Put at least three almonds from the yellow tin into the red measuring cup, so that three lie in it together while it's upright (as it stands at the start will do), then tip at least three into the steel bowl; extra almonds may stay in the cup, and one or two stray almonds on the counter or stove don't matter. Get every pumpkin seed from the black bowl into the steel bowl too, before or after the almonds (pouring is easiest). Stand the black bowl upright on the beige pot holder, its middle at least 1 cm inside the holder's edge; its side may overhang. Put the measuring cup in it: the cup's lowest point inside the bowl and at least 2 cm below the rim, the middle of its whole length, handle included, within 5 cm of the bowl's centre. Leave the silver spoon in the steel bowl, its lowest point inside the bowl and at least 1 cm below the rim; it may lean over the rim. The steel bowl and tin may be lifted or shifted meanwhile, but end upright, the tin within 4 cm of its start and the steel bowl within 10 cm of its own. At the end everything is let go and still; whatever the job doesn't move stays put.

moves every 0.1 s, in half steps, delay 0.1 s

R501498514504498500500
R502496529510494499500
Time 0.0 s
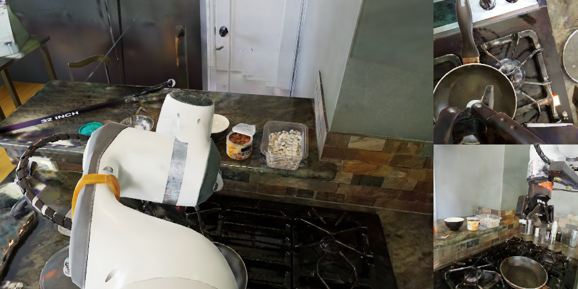C538 R472655358477597493412482545088e499579244

R506490567520488497500
R508486601530482496500
R510482631536476493500
R511480650539472492500
R509478662541470488500
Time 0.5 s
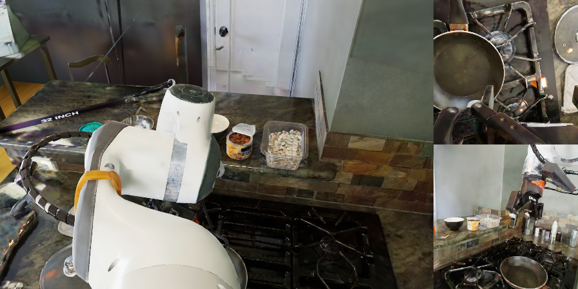C538 R473652371478597509409477535088e499579247

R509478670542470486500
R507478673543470485500
R508478676542468482500
R508476676543470480500
R508476676542470478500
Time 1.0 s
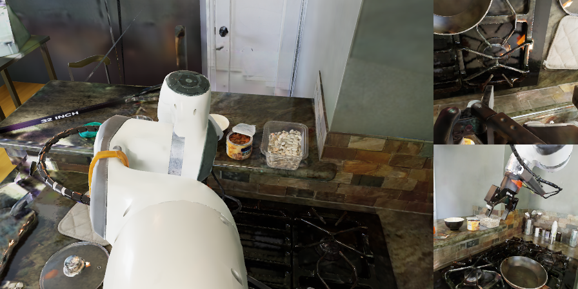C538 R476648401483593534403478513088e499577260

R507476673542472478500
R507476673540472477500
R508478664539474476500
R510478656536476476500
R507482625527482481500
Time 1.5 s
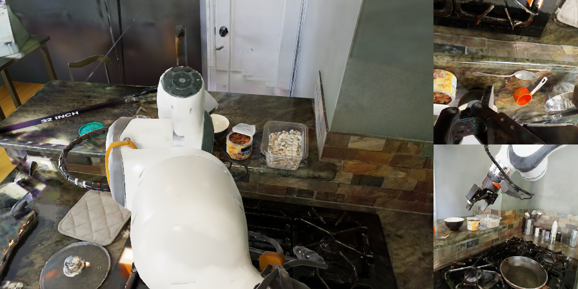C538 R477644429489582556401491493088e500577276

R506486597519486486500
R504488564512490491500
R503488540507494495500
R503490527505496496500
R503490520505496496500
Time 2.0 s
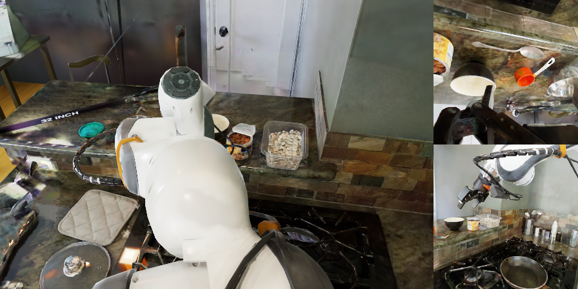C538 R478643441491577563401498487088e501579286

R504492518502496496500
R502494517
R503496515
R503500511
R502502505
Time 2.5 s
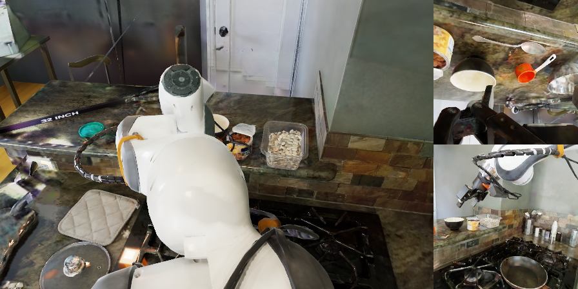C538 R478641443491577563401500486088e501580287

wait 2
R499498497
R500498496
R500500496
R500500496
R500500496
R500500496
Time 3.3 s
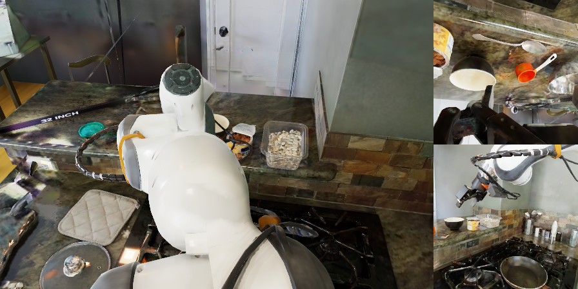C538 R478641444491577563401500485088e501580288

hold
hold
R502504508501502498500
R504508518
R508520548505506496460
R510532577507508495460
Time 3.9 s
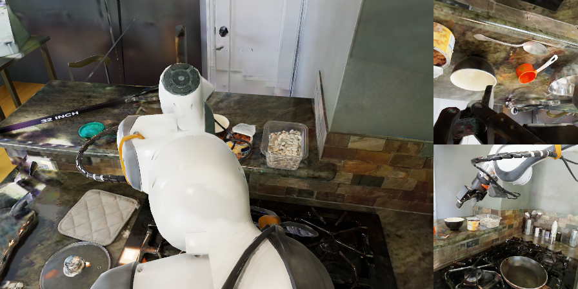C538 R479642444492577563401502485087e502581290

R513546608508512493460
R514556631511512492464
R511558641513512493474
R504556642514512496483
R499546630514510496493
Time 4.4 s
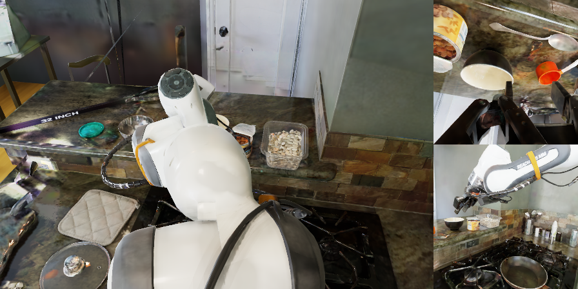C538 R484650460502575566401511490044e503587303

R495536616513510498500
R493526599513508498500
R492520585511508497500
R490514568510506499500
R490510556508506498500
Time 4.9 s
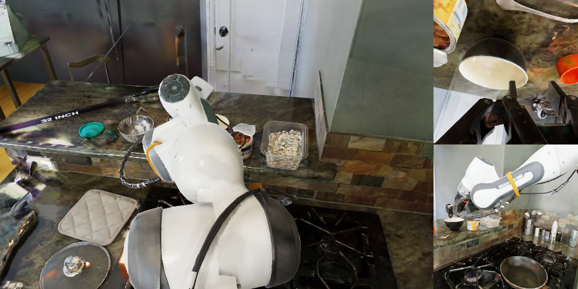C538 R486657475508573568401515495040e501596317

R488506539507504499500
R487502527506504501500
R488502518
R489500512
R490500510
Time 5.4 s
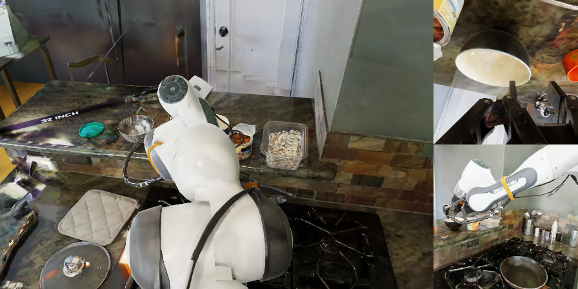C538 R486658481509571570401517496040e500600322

R488502509
R488502509
R492502507
R497500505
R500498504
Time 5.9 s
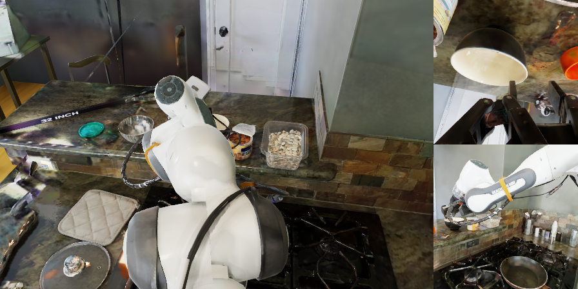C538 R484658482510570570401516498040e499601322

hold
hold
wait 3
R502508505
R503516511
R506534526
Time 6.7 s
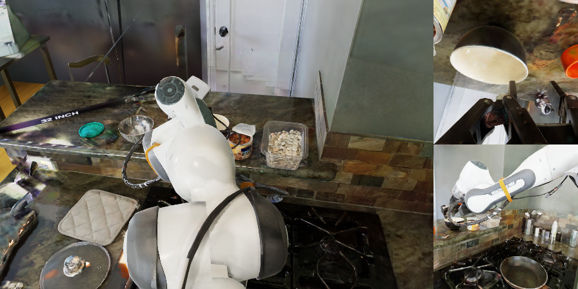C538 R484659482510570571401516498040e499602323

R507546541
R508550548
R509548550
R508538548
R506530542
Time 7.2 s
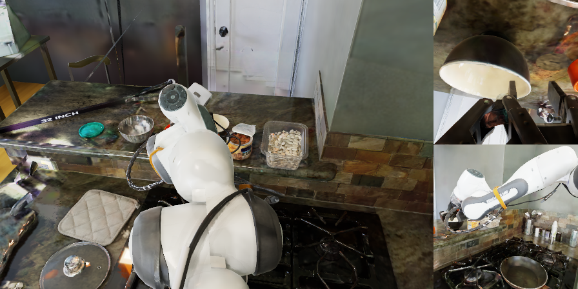C538 R485667488510570571401516498040e499608328

R506518535
R505510528
R505504519
R505500512
R503498506
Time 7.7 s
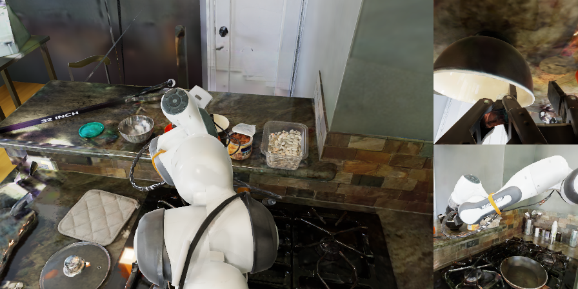C538 R486671492510569571401516499040e499614333

R505498503
R504498502
R504500500
hold
hold
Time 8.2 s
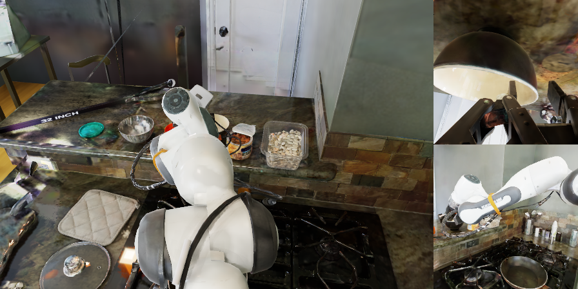C538 R486670493510569572401516499040e499614333

R496502498
R496502498
hold
hold
hold
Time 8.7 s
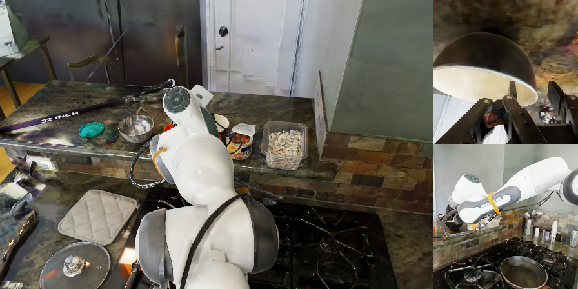C538 R486670493510570571401516498040e499615333

hold
R500500500500500500460
R500500500500500500460
R499500497500500500462
R501498498500500500472
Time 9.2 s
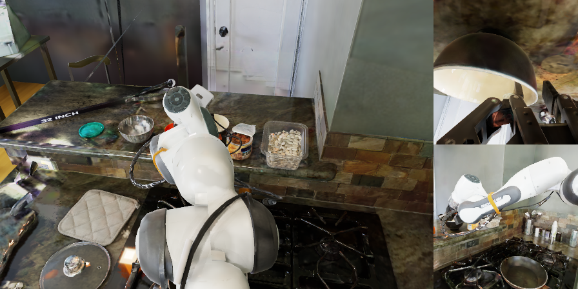C538 R486671493510570571401516498024e499615333

R499498497500500500481
R499498497500500500491
R499490497500500500494
R498482499500500500494
R489460499501500503494
